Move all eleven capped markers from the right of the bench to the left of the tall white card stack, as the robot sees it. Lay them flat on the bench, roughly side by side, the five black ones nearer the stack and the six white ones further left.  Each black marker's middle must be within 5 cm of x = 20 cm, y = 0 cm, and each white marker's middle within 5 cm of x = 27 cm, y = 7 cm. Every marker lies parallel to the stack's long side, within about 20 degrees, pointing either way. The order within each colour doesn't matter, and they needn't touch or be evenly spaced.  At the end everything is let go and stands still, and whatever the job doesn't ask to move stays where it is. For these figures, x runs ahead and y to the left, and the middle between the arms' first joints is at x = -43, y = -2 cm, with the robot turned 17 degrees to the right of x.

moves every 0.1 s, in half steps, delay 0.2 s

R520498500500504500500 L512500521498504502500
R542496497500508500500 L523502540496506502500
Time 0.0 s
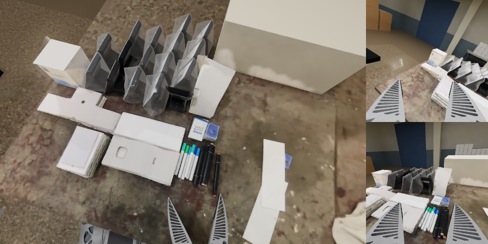C570 R514628245493537592600504506119e505586082 L384629235491536593592467522119e414588075

R552494498500510500500 L532496557498508502492e436576543
R554494496500510500500e512502499 L535494563498510504492e427582556
R554494498500512502500e520504498 L541496565498512506491
R554494498500510500500 L539496567498510504495
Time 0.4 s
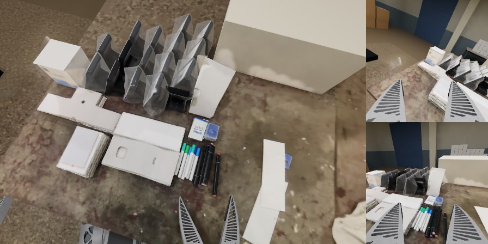C570 R524627244499537593600504500119e504586083 L389630244495539592593469519110e408600083

R556494497500510500500 L535496565498510504492
R556494499500512500500 L533496565498510504495e462570597
R554494498500512502500e522508502 L533496565496508504493e464562601
R556492499500512502500e532506499 L535496567496510506495
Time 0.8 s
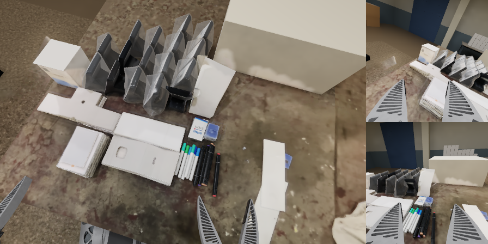C570 R536626244506538592600504492119e506588083 L397630256500541591595471513100e400614100

R554496498500510498500 L535494567498510506492
R556500497500510500500 L537494565498510504495
R558498497500510502500 L535496563498510504492
R556498497500512502500e528510504 L537496563498508504495
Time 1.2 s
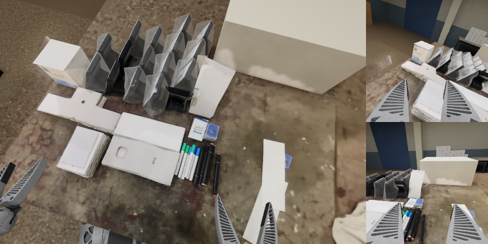C570 R548625243514537592599504484119e510590084 L404631268505545589596474508090e396624120

R554498498500512500500e534506503 L541500560498508504492
R556498499498510498500 L542500556496508504495e485508581
R554498498500510500500 L546504550496508506492e486504575
R550498498500510502500 L548504546498508506495
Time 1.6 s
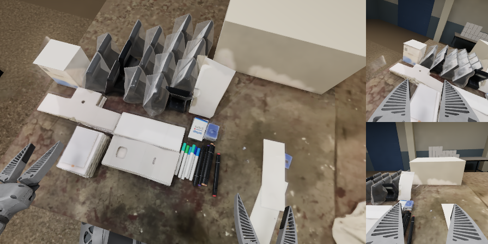C570 R559624243521537590597504476119e513592085 L414631280510547588597476502079e396627137

R532500499500506502500e524502502 L553508538498508504493
R510502501e525490494 L556510533496508504496
L558510525496506504494
R500504498 L561510521498506504500e503496538
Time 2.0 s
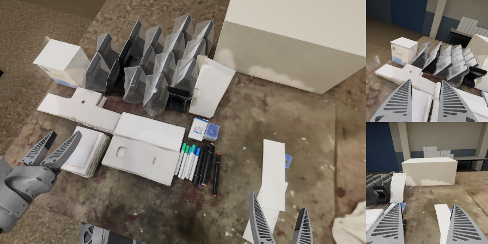C570 R566623243525537590596504472119e516594087 L427633288514550585598479496068e396627149

L563512513498506504494e500496528
L559514509498504504500
Re515490493 L562514501498504504495
Re517488493 L562514499498504502500
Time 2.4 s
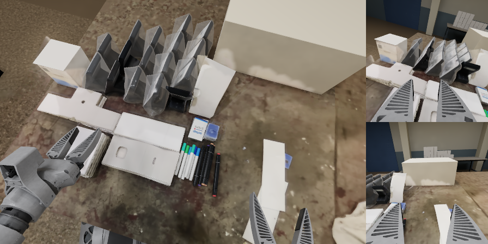C570 R566623242524537590596504472119e517593086 L439636290517552584598481492061e398627155

L561514495498504502500e505498510
L561514491e503498508
L559516491500502502495
L561518489498504502495
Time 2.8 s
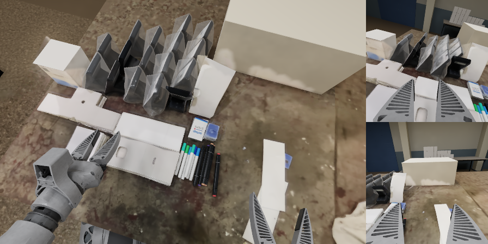C570 R566623242524537590596504472119e519592085 L453639288518554582598483490058e401627157

L559520489498504504495
Re517490493 L561516491
Re519488493 L561514491500502502500
L561516491498502502500
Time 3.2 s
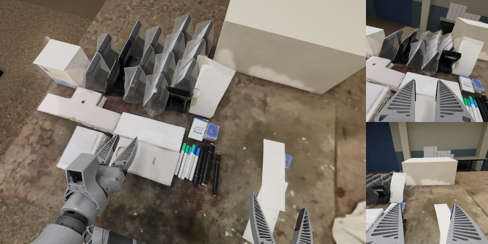C570 R566623242525537590596505472119e519592085 L466642285520555581598484487051e405626158

L561516491498504502495
L563514491498504502495
L561514491498502502495
L563512491500502502500
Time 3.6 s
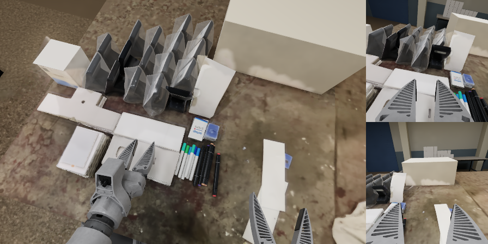C570 R566623242524537590596504472119e521590084 L481647282522557579598486483045e411625160

Re516490495 L563512491500502502500
Re516490495 L563514491498502502500
L563514493498504502494
L565514493500504502494
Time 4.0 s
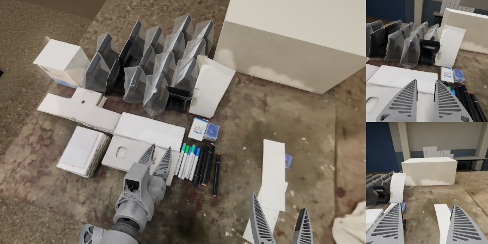C570 R566623242524537590596504472119e522590084 L493649279522558578597487482043e416624161

L563514491500502502495
L563514491500502502500
L563516491500502502500
Re516490495 L563520493498502502500
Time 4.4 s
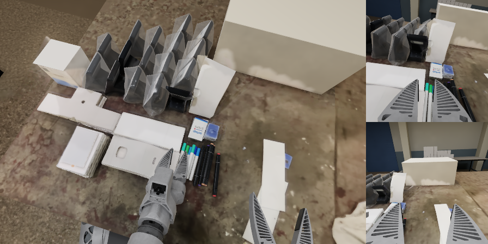C570 R566623242524537590596505472119e523589084 L507653277524559577597488479035e422622164

Re518488495 L561524493498504502495
L559524493500504502495
L536514497
L530512496
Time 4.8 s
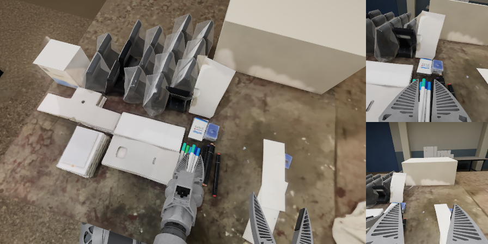C570 R566623242524537590596505472119e524588083 L519659275525560576597490477030e428619166

L532516497
L534518497500502500500
Re514490497 L526510498
Re516490497 L520506500
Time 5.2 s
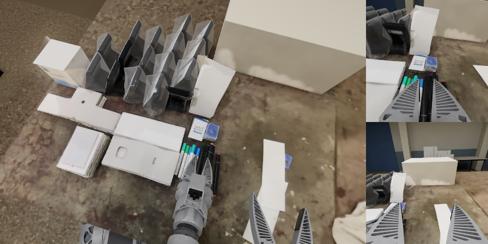C570 R566623242525537590596505472119e525588083 L525663273525561575596490476030e431617168

L518506499e503492518
L516506499500502500500e500492522
L506506504
L506506502
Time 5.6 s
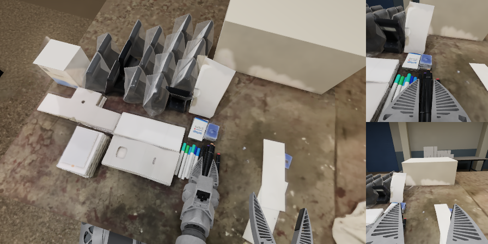C570 R566623242524537590596505472119e526587083 L529664273526561575596490475030e432615169

L510506499
Re516490497 L512504499
Re516488497 L510504499
L508500501
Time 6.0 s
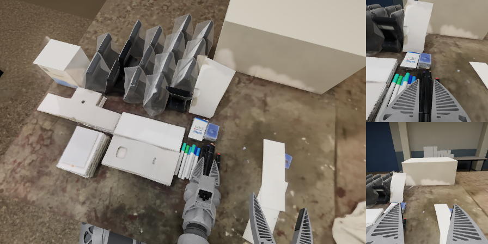C570 R566623242525537590596505472119e527586083 L530666272526561575596490475030e433615171

L504498502e497496514
L502496502e495496514
L496500506
hold
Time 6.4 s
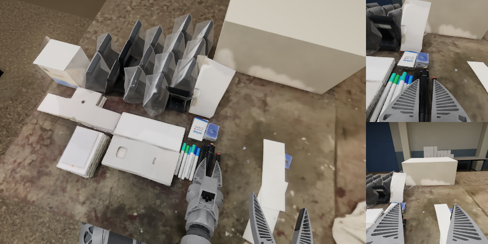C570 R566623242524537590596505472119e528585082 L532666272526561575596490475030e433614172

hold
hold
hold
L498506502
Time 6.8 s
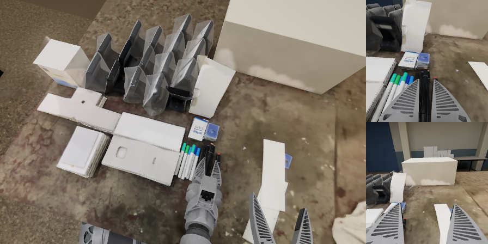C570 R566623242524537590596505472119e528585082 L531666272526561575596490475030e433614173

L496512504
L496520502
L498524500
L500524500
L500522500
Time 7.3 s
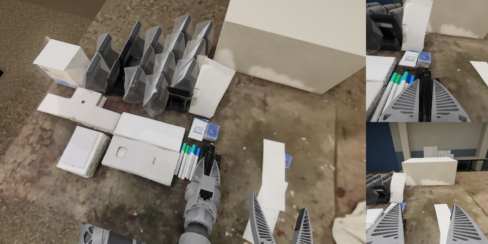C570 R566623242524537590596505472119e529585082 L531669273526561575596490475030e432614173

L500516500
L500510500e493498513
L500504502e493496515
L493502507
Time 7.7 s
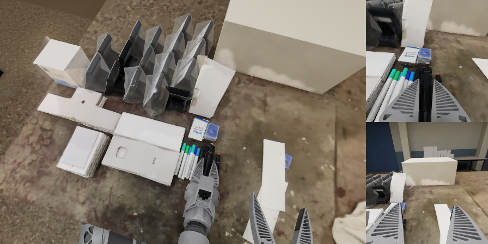C570 R566623242524537590596505472119e529585082 L532672272527561575596489475030e432614173

L498502502500500502478
L498502498500502502478
L500500498500502500493
L500502500500500500495
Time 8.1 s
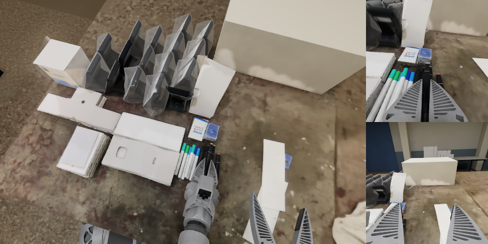C570 R566623242524537590596505472119e529585082 L531672273526561575596490475014e431614175

L502502498498500500495
L502502498500500500495
L500498500
L500496500
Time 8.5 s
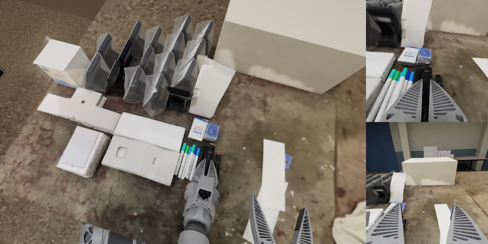C570 R566623242524537590596505472119e529585082 L531672273526561575596490474014e431614175

L498480500
L498468500
L498454500
L500442500
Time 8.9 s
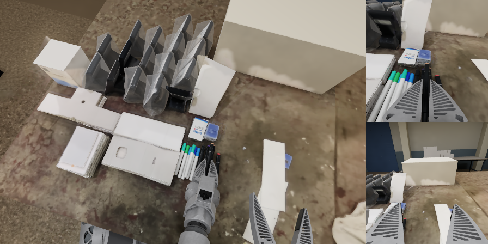C570 R566623242524537590596505472119e529585082 L531669273526560575596491474014e431614175

L502460498
L502486498
hold
hold
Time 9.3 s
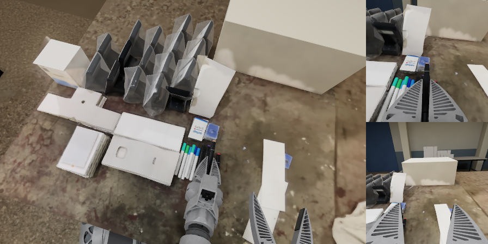C570 R566623242524537590596505472119e529585082 L531661273526560575596491474014e431614175

hold
L480486504496502496490
L461472509495504490490
L447470514497504488490
L441474511497504490490
L437478511499504490490
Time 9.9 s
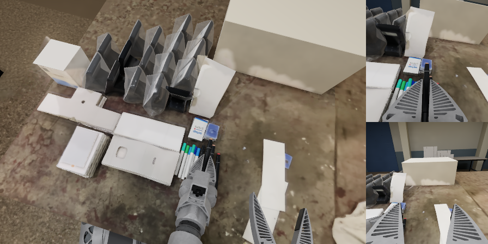C570 R566623242524537590596505472119e529585082 L525656275531561573595484473014e425617174

L437482509499504490490
L433490509496502494490e458520475
L433494509498502496490e464516475
L435498505498502496490
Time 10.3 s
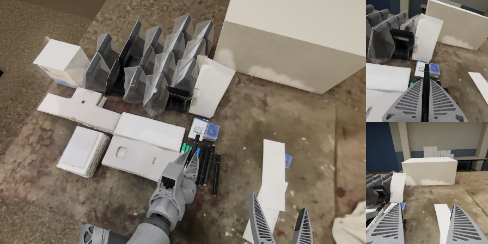C570 R566623242524537590596505472119e529585082 L510652278537559571593476472014e414622170

L431504507498500496490
L433504507
L431504507498500496490
L433504507
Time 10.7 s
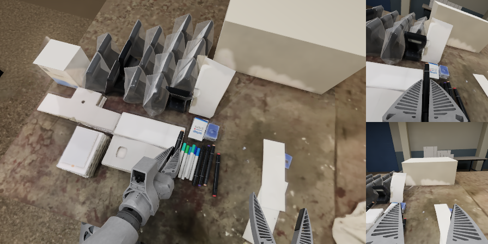C570 R566623242524537590596505472119e529585082 L498651280539559571592473472014e407624167

L433504507498500498490
L433504507498500496490
L433502507
L433504505500500498490
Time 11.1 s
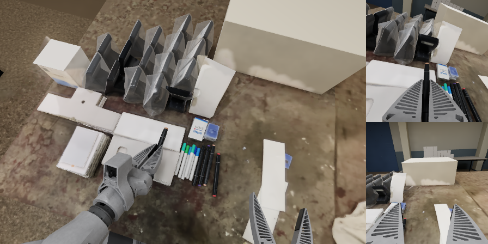C570 R566623242524537590596505472119e529585082 L484651282540558571591470473014e398625164

L433504507498500496490
L433506507e438492493
L435504507498500496490e434488495
L422498516
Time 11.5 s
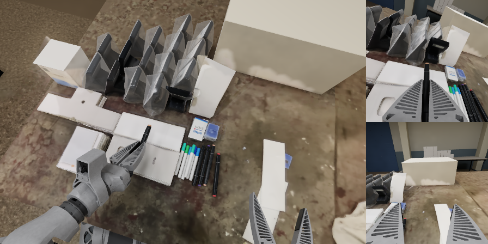C570 R566623242524537590596505472119e529585082 L471652283543558569590466473014e389625162

L429496514500498498490
L433500509500500496490
L435504507498500496490e439480489
L431504507e437476491
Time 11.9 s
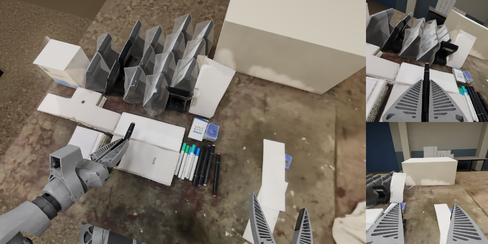C570 R566623242524537590596505472119e529585082 L456651286543557570590464474014e377622160

L423504514500498498490
L429502512500498496490
L429506506498498496490
L432504503498498494490e447470484
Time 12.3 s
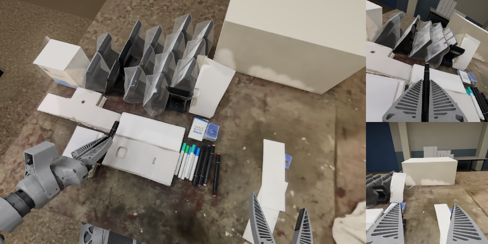C570 R566623242524537590596505472119e529585082 L442651287544556570589461475014e366618158

L430506502e445466484
L423508504498498496490
L428506502496498494490
L430508500496498496490
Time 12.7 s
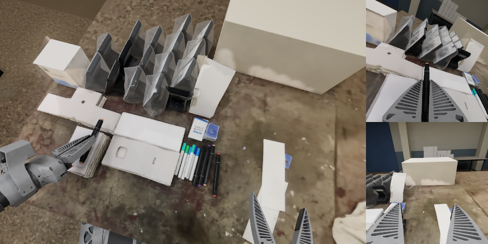C570 R566623242524537590596505472119e529585082 L428651288546555570587457476014e358613154

L430508500498498496490
L430508498498500494490
L428508500498498494490
L428516502498498496490
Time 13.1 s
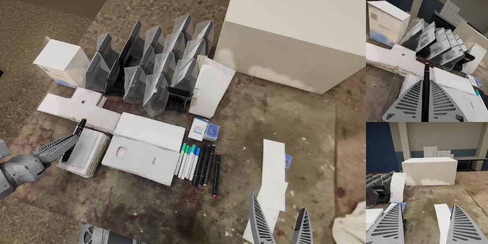C570 R566623242524537590596505472119e529585082 L415652288549554569585453477014e351608151

L430522502498498496490e471470490
L446542502
L462558501
L482540499
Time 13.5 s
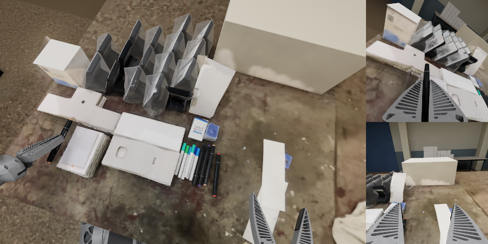C570 R566623242524537590596505472119e529585082 L402656289549553569584450478014e347603149

L490532501
L496538502
L496540502
L498526502
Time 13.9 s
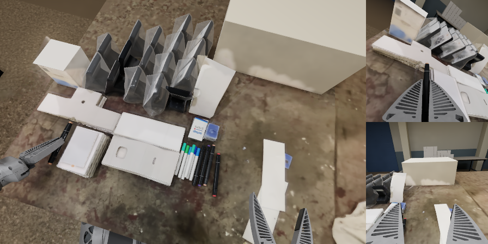C570 R566623242524537590596505472119e529585082 L401665288549553569584450479014e346603148

L498520502
L498520502
L498518502
L500514502
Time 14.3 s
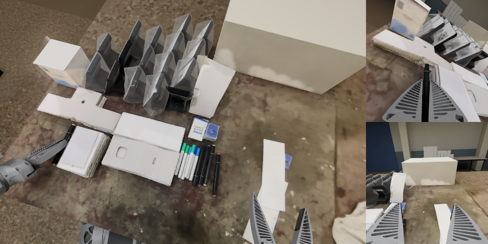C570 R566623242524537590596505472119e529585082 L400670288549553569584450479014e347604149

L500512502
L500510502
L500510504
L500512504
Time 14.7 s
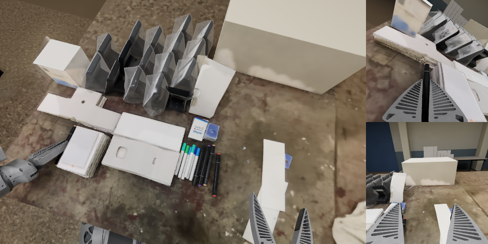C570 R566623242524537590596505472119e529585082 L400673288549553569584450479014e347604149

L498504504
L498498504500500498514
L498498504500500500506
L500496504
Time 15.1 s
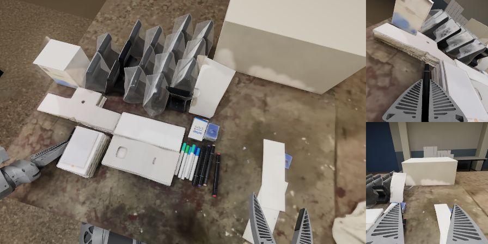C570 R566623242524537590596505472119e529585082 L400674288549553569584449479017e347604149

hold
hold
hold
hold
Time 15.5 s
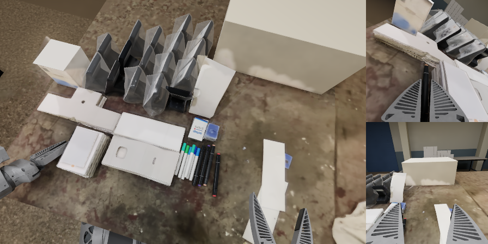C570 R566623242524537590596505472119e529585082 L400674288549553569584450479019e347604149

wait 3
L500474500
L500446500
L506418498
L514402495
L538428497502502504500
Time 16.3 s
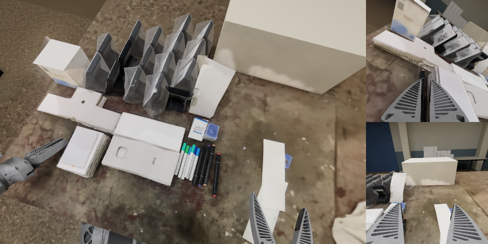C570 R566623242524537590596505472119e529585082 L401663289549553569584449480019e347604149

L560460499502504506500
L572480498502504506507
L572488500502502506507
L574494498502502506508
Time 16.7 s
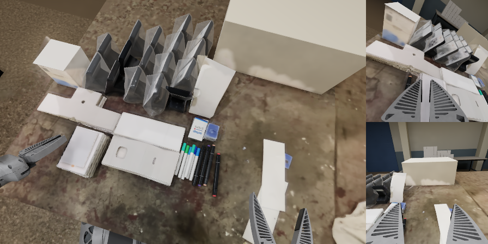C570 R566623242524537590596505472119e529585082 L410653288548555569585453478021e349606151

L574492500502504506506
L572492502502504506507
L572492502502502504505
L572492498502502504506
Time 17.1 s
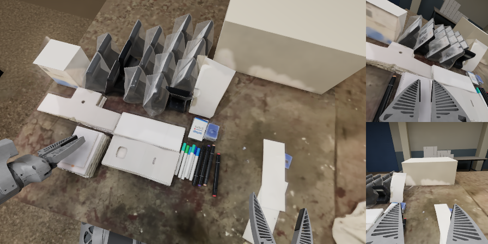C570 R566623242524537590596505472119e529585082 L425653288546557568587457476030e355610155

L572494498502502506504e524512524
L570494498504502506505e522510526
L566488499504500504500
L566492497502500504505
